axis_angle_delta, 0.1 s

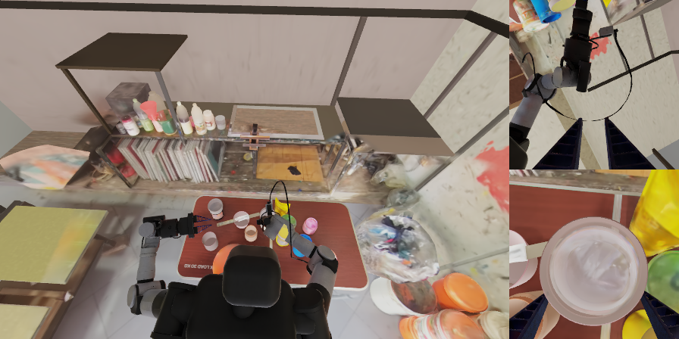R 512 -102 162, 58 9 -81, 14 -99 -1, 96. L 362 212 406, 27 -95 -14, 91 21 35, 26. Camera -43 -34 1349, 63 3 -77, 5 -100 1

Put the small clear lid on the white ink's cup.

right position: 0.3 0.0 -0.1; rotation: -0.34 0.94 -0.07 1.2; gripper: 9.0
left rotation: 0.25 0.96 -0.15 0.1; gripper: 2.6
